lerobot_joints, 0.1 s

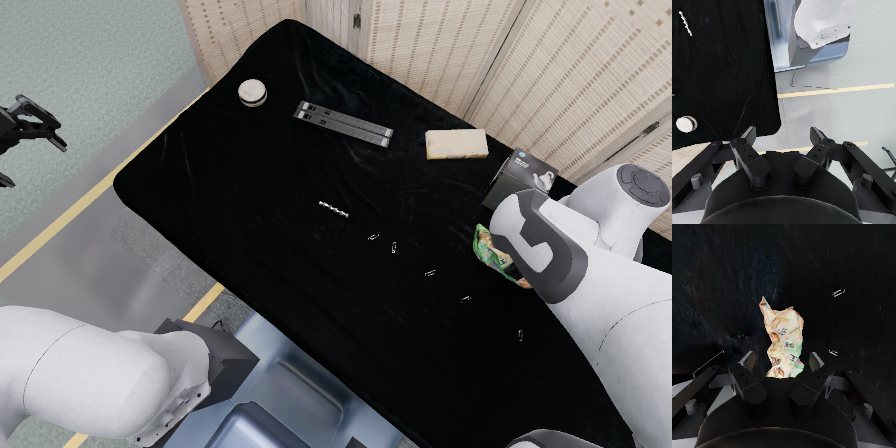R joints 4 27 0 -114 0 140 52, 609 -201 84, 0 1 -100, -100 4 0, 85. L joints 19 -49 36 -149 27 104 90, 157 552 314, 0 0 -100, -99 14 0, 85. Camera 207 -15 821, 29 21 -93, 60 -80 0
{"right_j1.pos": 3.9, "right_j2.pos": 26.7, "right_j3.pos": 0.5, "right_j4.pos": -113.6, "right_j5.pos": 0.1, "right_j6.pos": 140.1, "right_j7.pos": 51.9, "right_grip.pos": 100, "left_j1.pos": 18.8, "left_j2.pos": -49.1, "left_j3.pos": 36.4, "left_j4.pos": -149.0, "left_j5.pos": 27.3, "left_j6.pos": 104.2, "left_j7.pos": 90.4, "left_grip.pos": 100}

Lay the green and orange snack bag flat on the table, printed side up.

{"right_j1.pos": 5.0, "right_j2.pos": 28.4, "right_j3.pos": -0.2, "right_j4.pos": -113.8, "right_j5.pos": -0.2, "right_j6.pos": 142.0, "right_j7.pos": 53.8, "right_grip.pos": 100, "left_j1.pos": 18.8, "left_j2.pos": -49.1, "left_j3.pos": 36.4, "left_j4.pos": -149.0, "left_j5.pos": 27.3, "left_j6.pos": 104.2, "left_j7.pos": 90.4, "left_grip.pos": 100}
